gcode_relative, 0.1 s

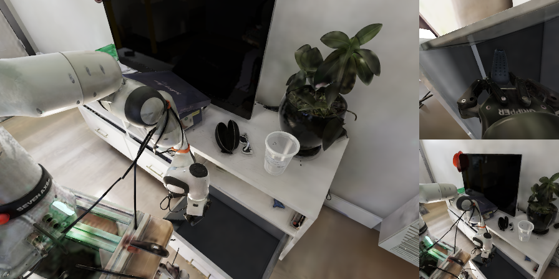R 282 -288 207, -10 2 -100, 83 -55 -9, 52. Camera -113 -480 1203, 65 22 -72, 32 -95 0

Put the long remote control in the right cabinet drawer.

G91 G1 X0.6 Y0.1 Z-2.1 A0.0 B0.1 C0.3 S12.0
